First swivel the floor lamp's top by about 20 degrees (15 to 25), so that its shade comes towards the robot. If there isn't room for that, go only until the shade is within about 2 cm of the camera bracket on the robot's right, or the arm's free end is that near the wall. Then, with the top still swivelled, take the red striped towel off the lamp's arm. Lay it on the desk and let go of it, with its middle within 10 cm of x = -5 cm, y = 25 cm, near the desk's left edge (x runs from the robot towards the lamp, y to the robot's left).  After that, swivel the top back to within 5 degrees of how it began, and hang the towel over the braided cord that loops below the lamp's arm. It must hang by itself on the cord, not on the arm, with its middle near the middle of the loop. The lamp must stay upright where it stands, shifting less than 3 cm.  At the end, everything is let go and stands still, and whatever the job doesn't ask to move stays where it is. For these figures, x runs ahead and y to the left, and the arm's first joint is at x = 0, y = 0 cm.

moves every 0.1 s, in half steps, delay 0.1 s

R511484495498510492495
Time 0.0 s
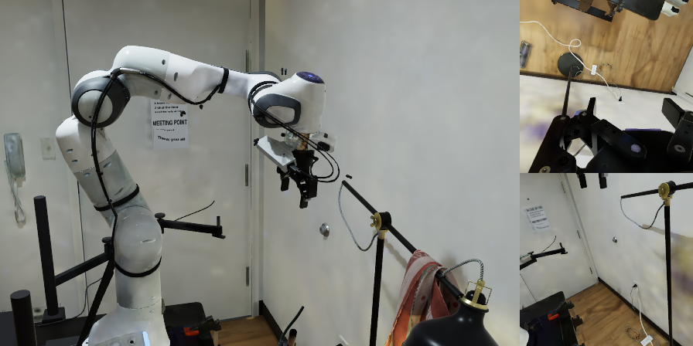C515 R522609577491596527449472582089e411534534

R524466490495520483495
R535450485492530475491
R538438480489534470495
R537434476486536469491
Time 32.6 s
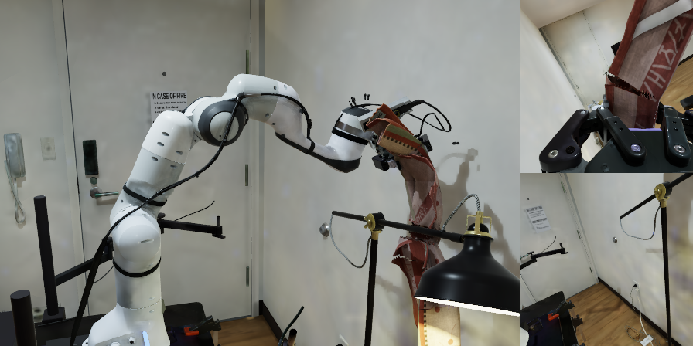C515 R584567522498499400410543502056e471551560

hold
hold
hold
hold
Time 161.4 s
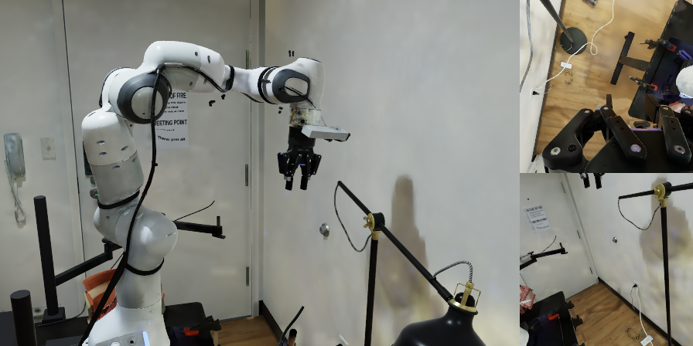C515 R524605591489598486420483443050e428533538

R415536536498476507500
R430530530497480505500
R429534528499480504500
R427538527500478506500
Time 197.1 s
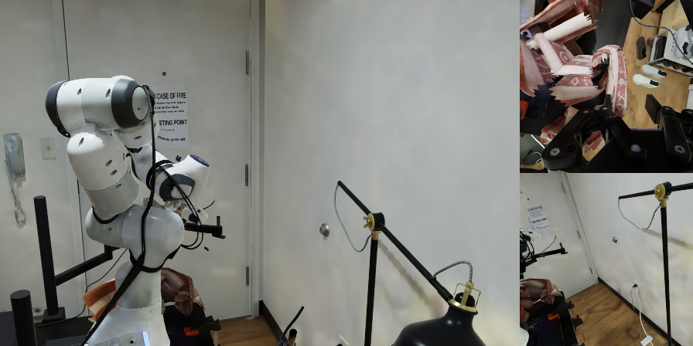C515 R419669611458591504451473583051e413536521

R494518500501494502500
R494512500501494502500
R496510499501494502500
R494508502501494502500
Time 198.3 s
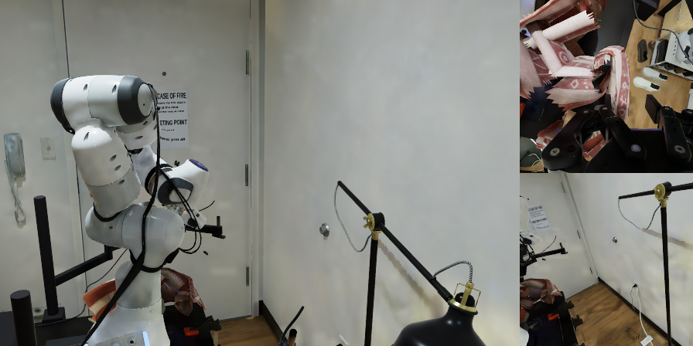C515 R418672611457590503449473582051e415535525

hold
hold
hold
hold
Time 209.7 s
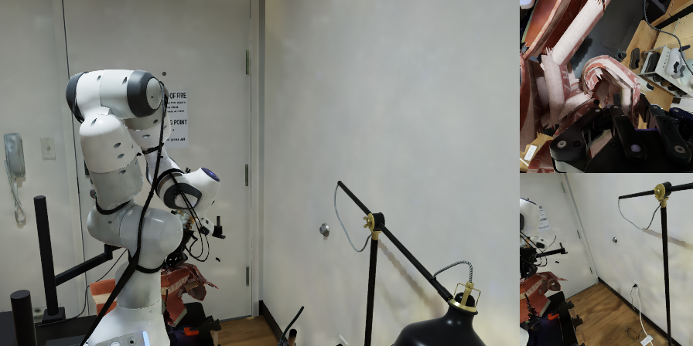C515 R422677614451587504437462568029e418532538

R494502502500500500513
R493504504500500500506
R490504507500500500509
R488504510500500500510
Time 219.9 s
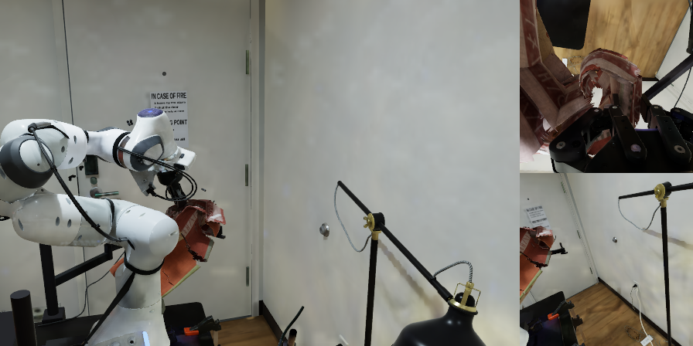C515 R439630627514591539453471584031e373570496

R531414491504520486490e450544522
R522442489499514490490
R515468487496510493490
R509480489494508495490
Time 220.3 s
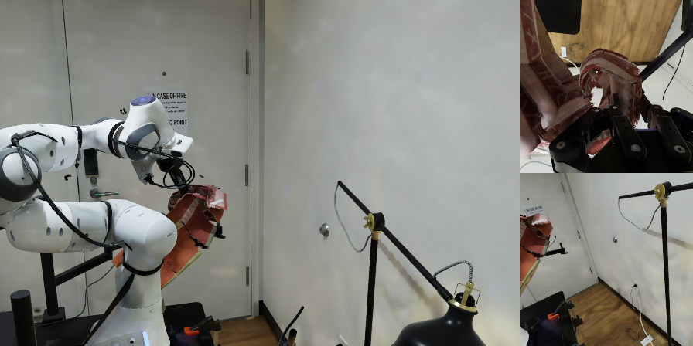C515 R442620627522588543458469585031e367576497

R507484489493506496490
R507486489493506496490
R506486492495506497490
R505488494
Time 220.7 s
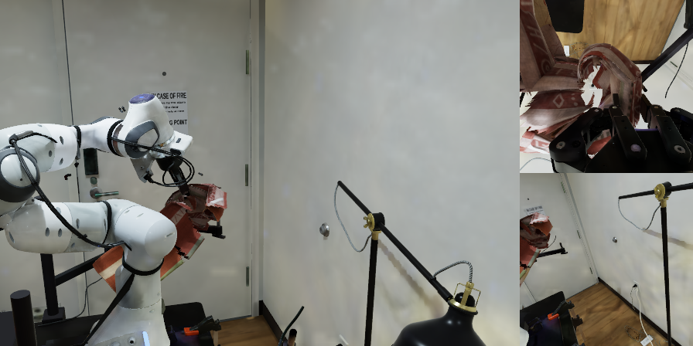C515 R443619626523588541459471586031e366576497

R503494497
hold
hold
hold
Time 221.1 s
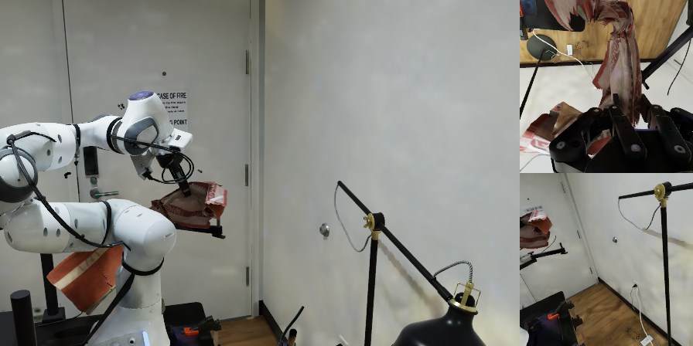C515 R443618626525589539460472587031e365577498

hold
hold
hold
hold
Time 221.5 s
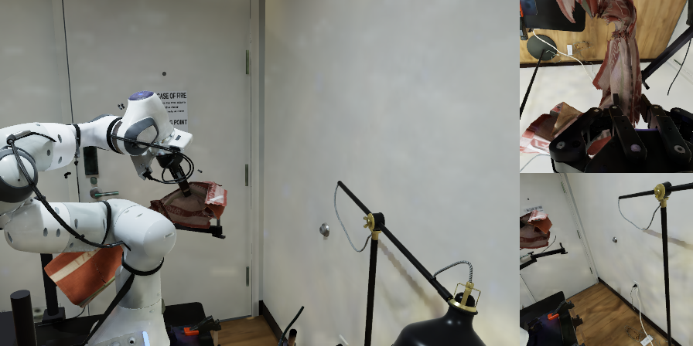C515 R443618626525589539460472587031e365577498

hold
hold
hold
hold
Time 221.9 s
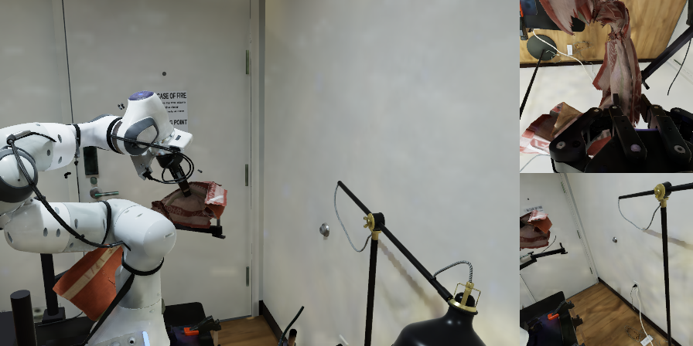C515 R443618626525589539460472587031e365577498

hold
hold
hold
hold
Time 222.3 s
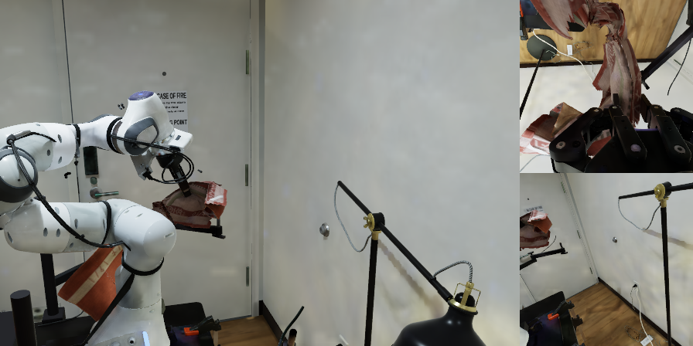C515 R443618626525589539460472587031e365577498

hold
hold
hold
hold
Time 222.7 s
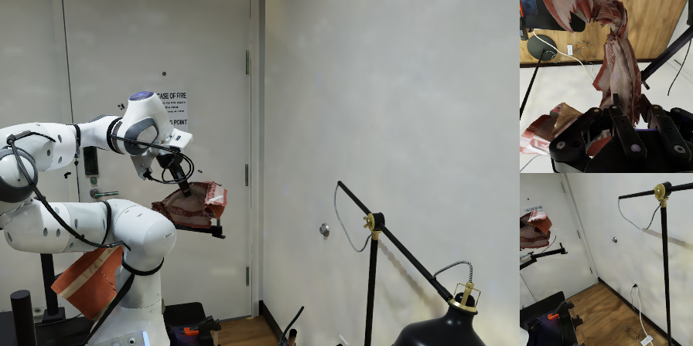C515 R443618626525589539460472588031e365577498

hold
hold
hold
hold
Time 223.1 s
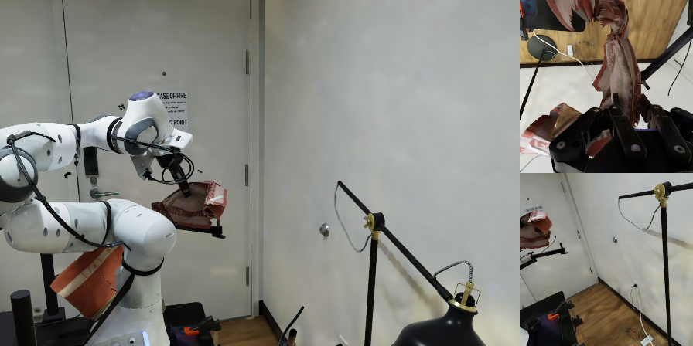C515 R443618625525589539460472588031e365577498

hold
hold
hold
hold
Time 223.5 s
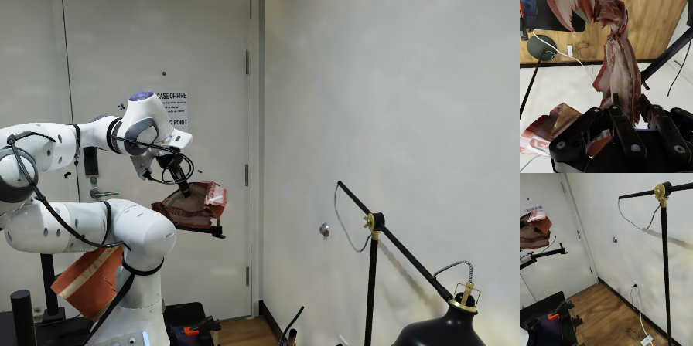C515 R443618625524589539460472587031e366577498

hold
hold
hold
hold
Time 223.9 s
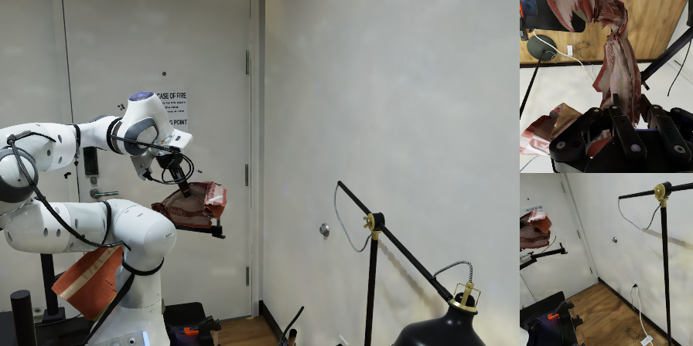C515 R443618625524589539460472587031e366576498

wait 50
R527494513
R555488523502502499490
R569486527501504498490
R587484532499504498490
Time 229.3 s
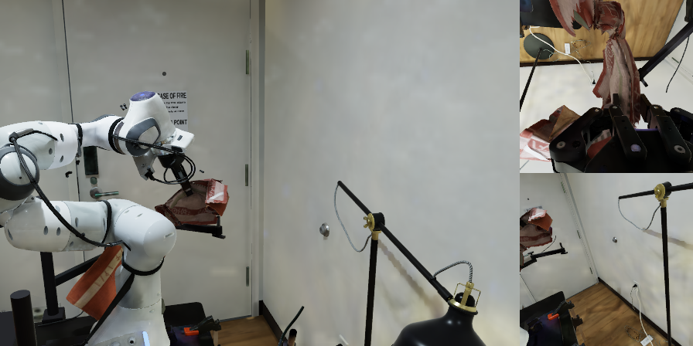C515 R446617627525588541461470587031e366574500

R595478536499504498490
R588474536499504498490
R591472539e516418600
R594472542498504499490e525418601
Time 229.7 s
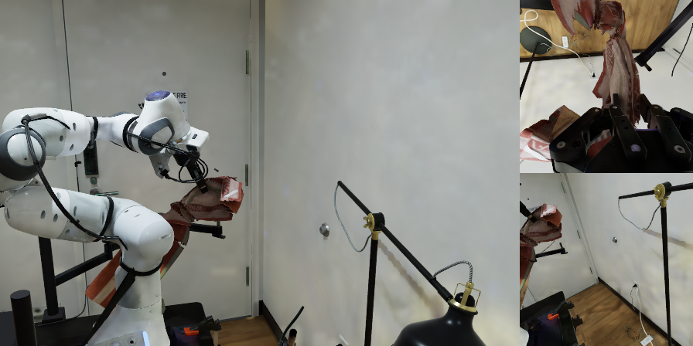C515 R457616631527586543463468587031e367565508

R588474540
R591474543499504498490
R593472545
R588474542499502498490
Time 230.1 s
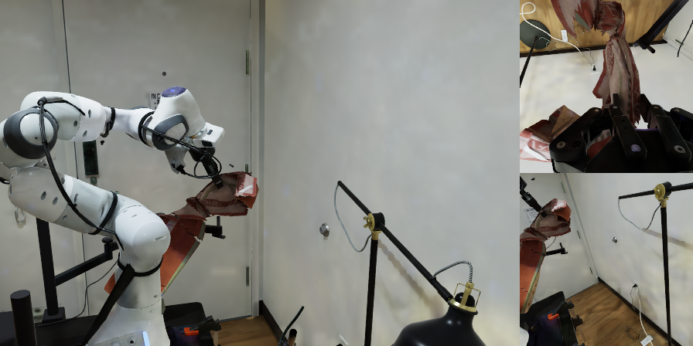C515 R469613635529586543466468588031e370556519

R592470541500502500490
R598468539499502498490
R592468535499502498490
R595464532499502496490
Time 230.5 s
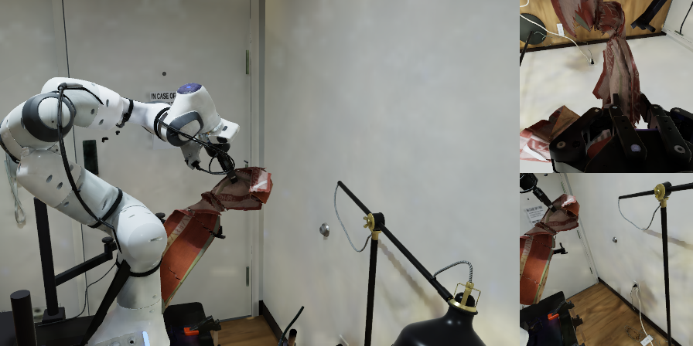C515 R480610640530585544468465588031e376548528

R599460528499502496490
R593458524499502496490
R592454520500492494490
R591450516504484493490
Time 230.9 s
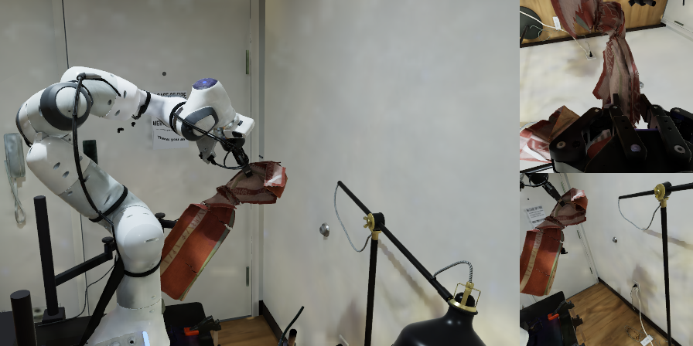C515 R492606644531583545470463588031e384543535

R583448510505470490490
R574448509507460489490
R561448509512450490490
R552448511514446490490
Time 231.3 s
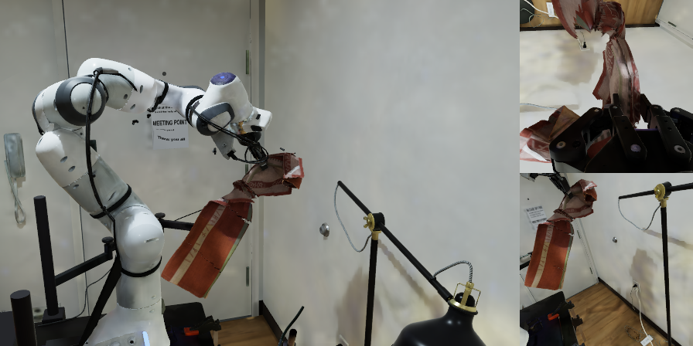C515 R503600644529581552458462583031e393538536

R545448509514446490490
R540446507514444490490
R535442504512444492490
R534436500514442492490
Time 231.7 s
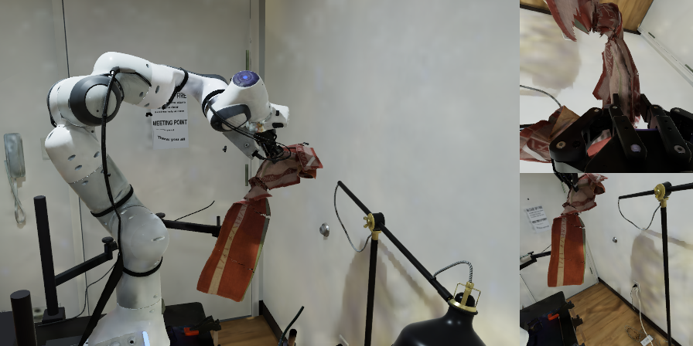C515 R511594643519575563438460567031e402536533

R533434498514442492490
R534432496514442490490
R532436494514444490490
R531440493514444490490
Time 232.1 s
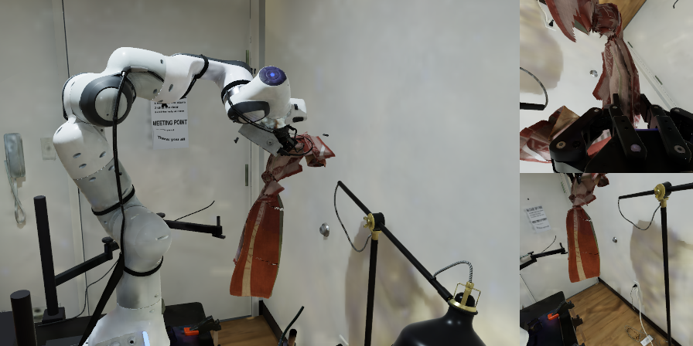C515 R515587641504570571421459546031e410534531

R526446490515444489490
R526452488515442489490
R523458485515442489490
R522462483515444489490
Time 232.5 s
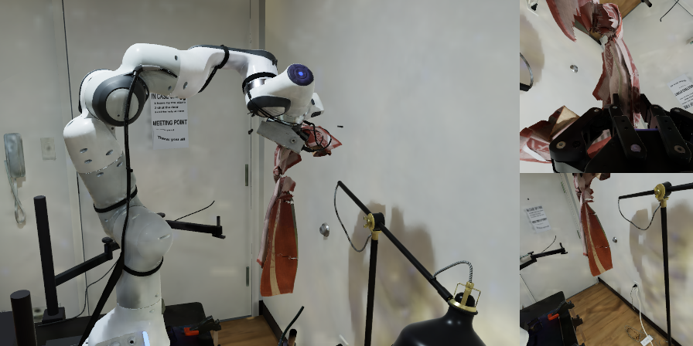C515 R518582638491566575412460524031e417533533

R520470477521450485490
R518476469524456484490
R510492457534466481490
R500502446540472481490
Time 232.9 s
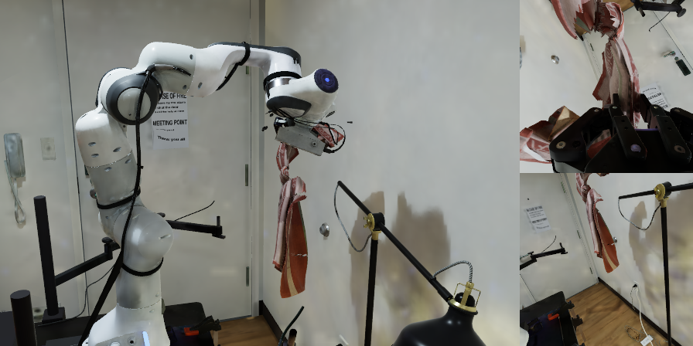C515 R521580634475558577406465497031e425533536

R486520435545478482490
R472536429545482482490
R467534441537486484490
R459534441537486484490
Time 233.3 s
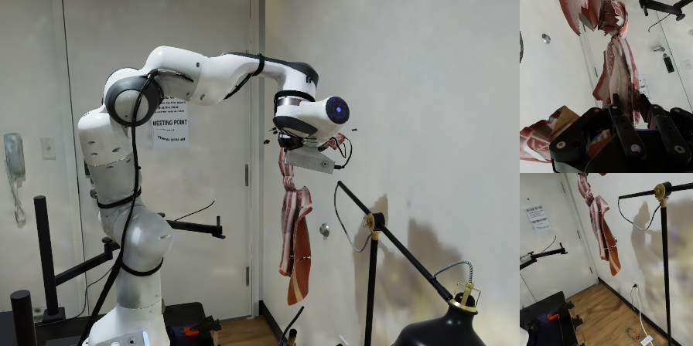C515 R523585625472545585405474482031e427533534

R454532439539486484490
R456524444538488486490
R460534443540490486490
R463540447540492486490
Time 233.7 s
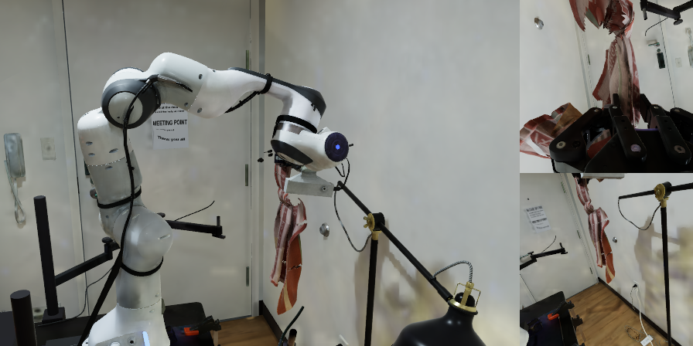C515 R519594618470533590405484474031e428533533

R470534457534492488490
R478544463530508495490
R484552469526524503490
R486562473526534509490
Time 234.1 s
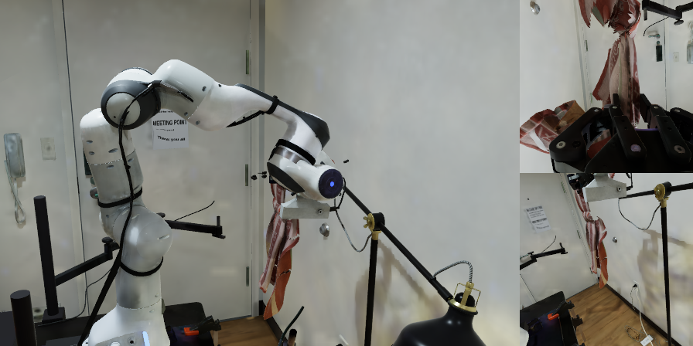C515 R516603612472521594404490473031e429533532

R488572474524542509490
R489570478522542510490
R490562482519540507490
R492548486516534505490
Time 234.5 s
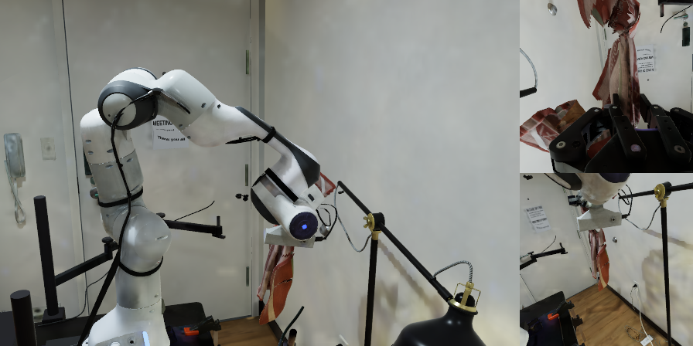C515 R515616609490510599402485491031e429533531

R495524489511522501490
R499516490508518500490
R503510491508516500490
R505510490508516500490
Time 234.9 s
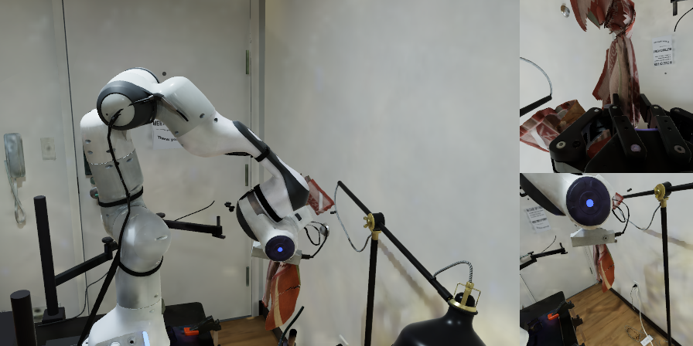C515 R514623608502505600402481503031e429533531

R503510491508514498490
R503510491508512498490
R503508491507512496490
R503506491507512496490
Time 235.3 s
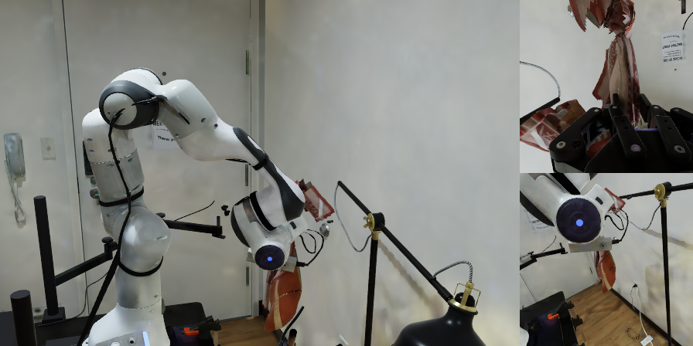C515 R514627607508503600403478509031e430533532

R504504493507510496490
R502496493505508496490
R503490495505504496490
R503484495505504494490
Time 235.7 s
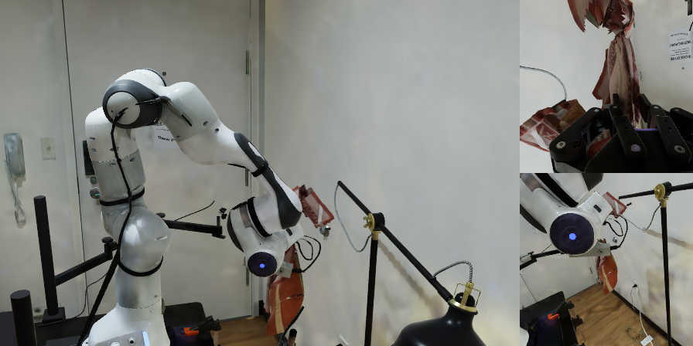C515 R514630607513502599404477513031e432533533

R503482495505502494490
R503482495504502493490
R503482495504502493490
R503482495505502494490
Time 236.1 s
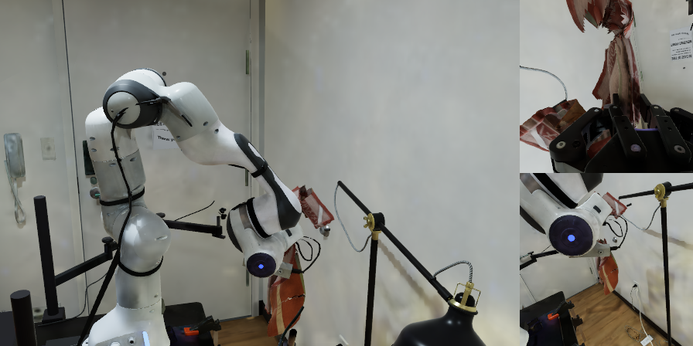C515 R514630607513502599404477513031e432533533

R501482498505500496490
R498482499
R498486501
R498492501
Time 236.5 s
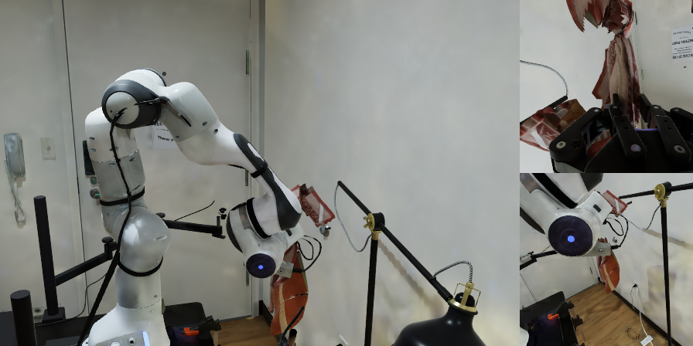C515 R515628606514500599403479514031e432533533

R496496501
hold
hold
hold
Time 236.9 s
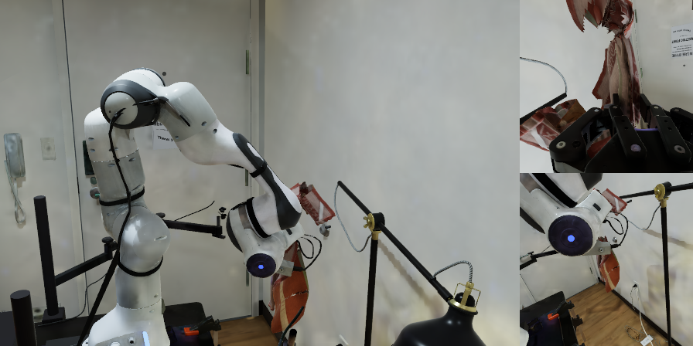C515 R515627606514499599403479513031e431533533

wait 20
R518508503
R533518505502498499490
R550528508
R566540509502498499490
R576550510
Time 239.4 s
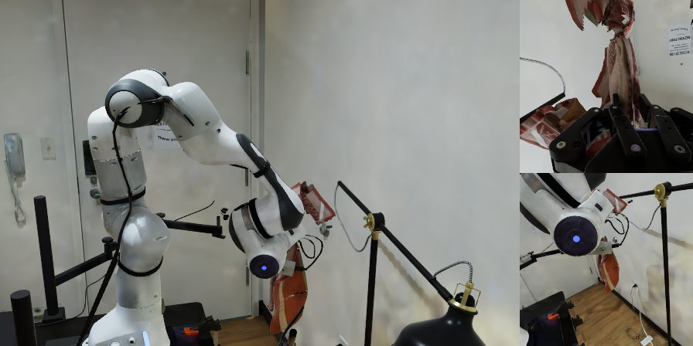C515 R516627607512498599403479511031e435534535

R579556513501498498490
R578560516
R577562520501498498490
R576562523501498498490
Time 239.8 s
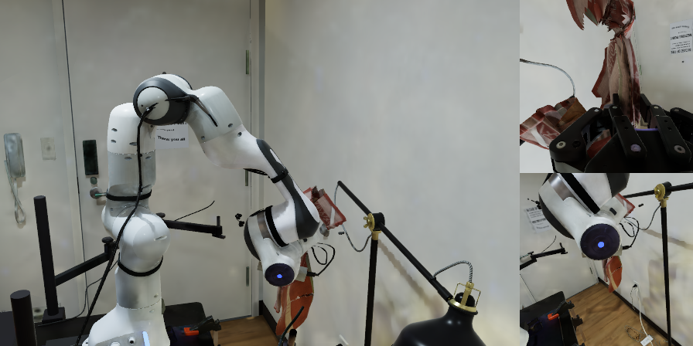C515 R524631607511496599403477510031e447536544

R574562523502496499490
R573560521502496501490
R575558521503496503490
R577552520503498510490
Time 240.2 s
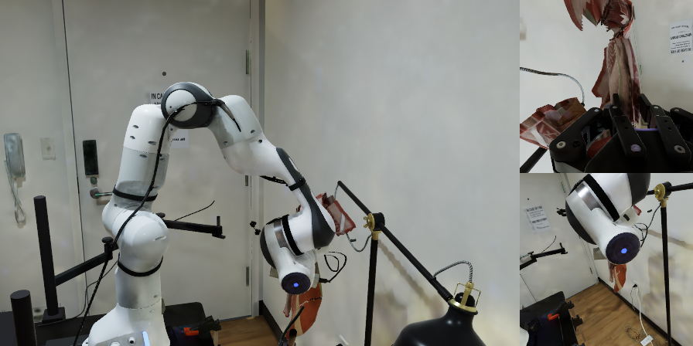C515 R531637610508494599403476507031e459541552

R581546519505498515490
R581536517506496525490
R582528517506496534490
R577514512510496541490
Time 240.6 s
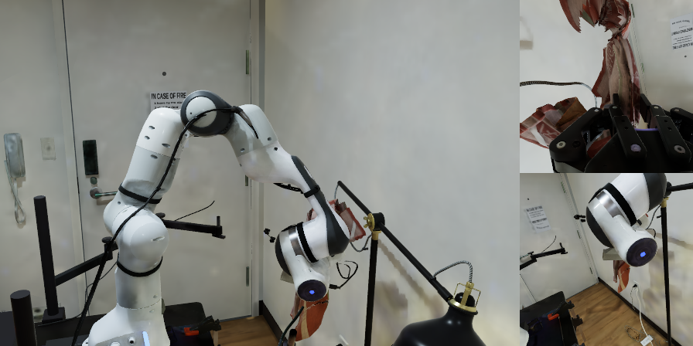C515 R540641612507493600405468504031e468547557

R571502508514498546490
R564494504517500547490
R559492501517502549490
R554494500517502549490
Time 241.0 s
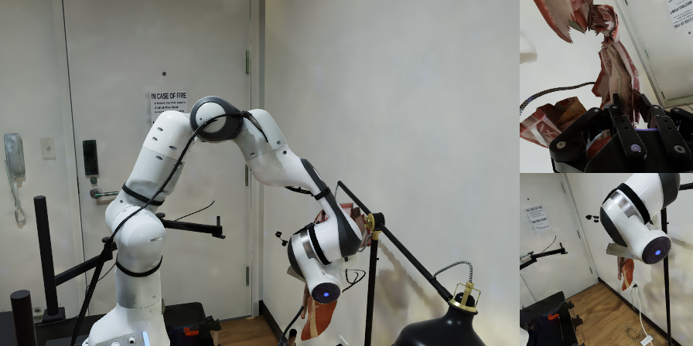C515 R548639612507489599414448500031e472551558

R551496501515502550490
R541502504511502536490
R539506505511504534490
R537508505510504533490
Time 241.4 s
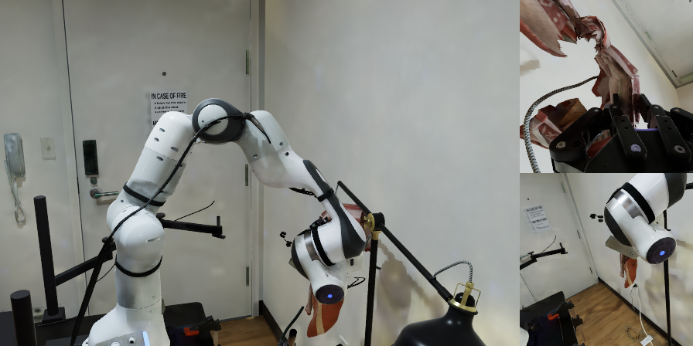C515 R552636611510484598428431496031e474552557

R537510503510506533490
R539512503508506533490
R539514505508506533490
R541516504507506536490
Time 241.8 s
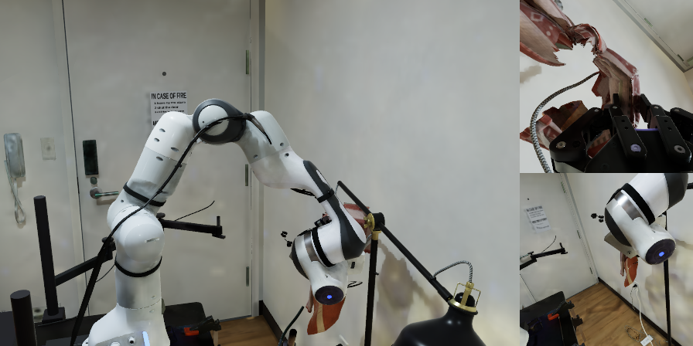C515 R555635610514482597439421494031e474552557

R536518508504506528490
R531522507501506518490
R528522508499506511490
R526524509498506507490
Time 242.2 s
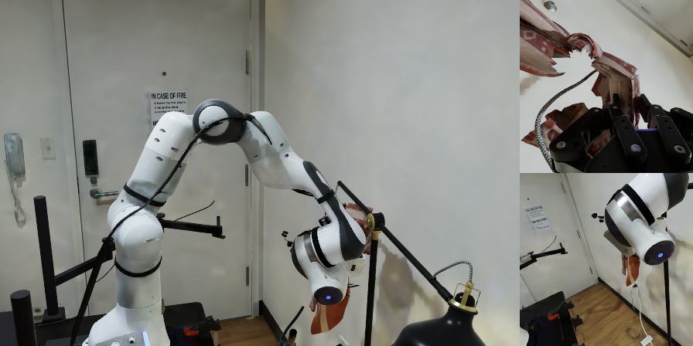C515 R557634610516480597448415491031e474552556

R524524509497506505490
R523524508497506505490
R519520507
R514516506
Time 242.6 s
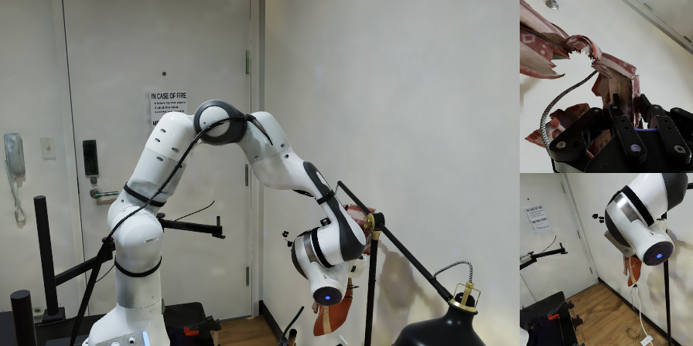C515 R558635610519481596450414492031e475552557

R507510504
R503504503
hold
hold
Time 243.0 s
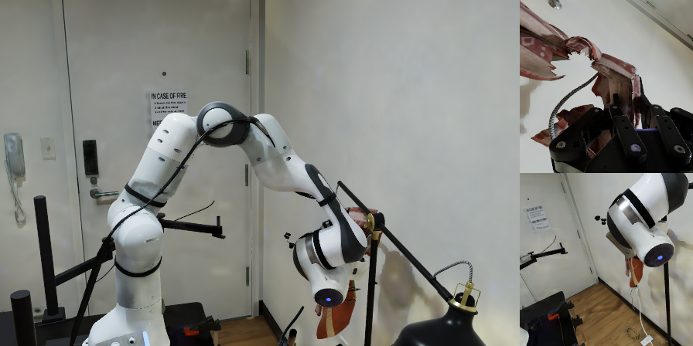C515 R560637611519481596450413493031e476553557

hold
hold
hold
R507500502502500514490
R517500501504502528490
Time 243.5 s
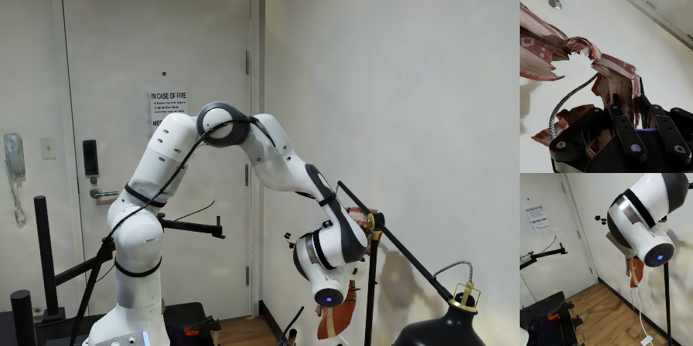C515 R560637611520481596451413493031e476553557

R525502501508504539490
R530502503507504544490
R532504503508506546490
R534504500508508546490
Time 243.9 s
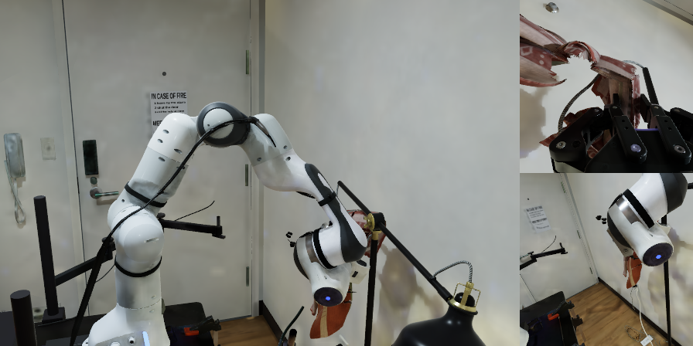C515 R564638611524482595468406491031e476553558

R537504499508512548490
R539504497508514548490
R536506495506516546490
R533510492503516545490
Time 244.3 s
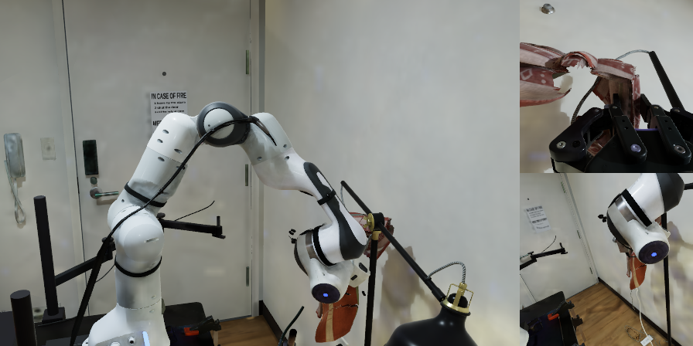C515 R570640612533485593491401488031e475553558

R521510494500512534490
R512514490498512528490
R504520486497512524490
R496518489497510518490
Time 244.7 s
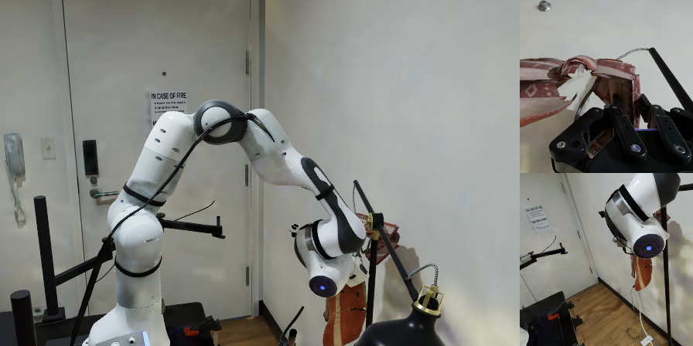C515 R575640611541490591507401487031e473551558

R492520486496508516490
R488520487496508514490
R486518488495506512490
R485520486493506512490
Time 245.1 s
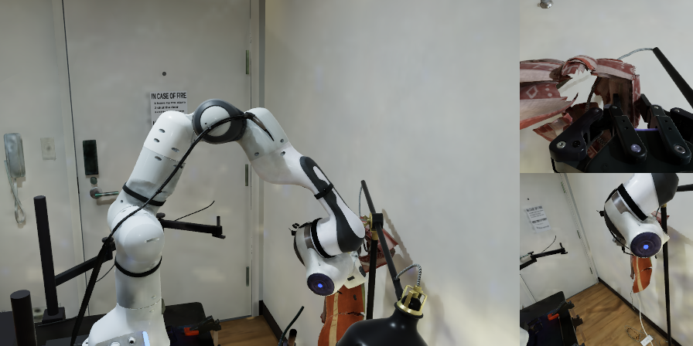C515 R576643610544494589513402487031e473551558

R485522486491506511490
R483524486491506511490
R481522487492504509490
R480520489494504506490
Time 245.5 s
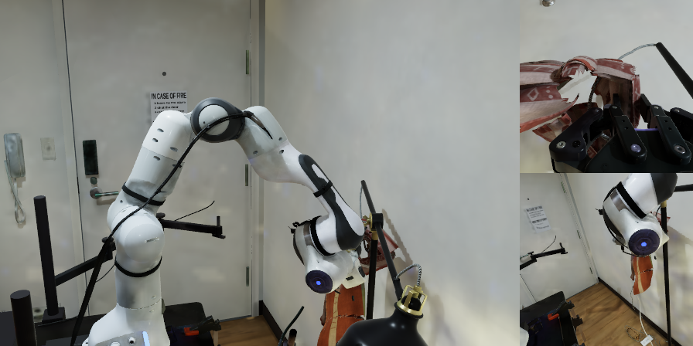C515 R577643609546497589517402488031e472550558

R480518489495502504490
R481518491495502504490
R483518491495502504490
R483518491495502504490
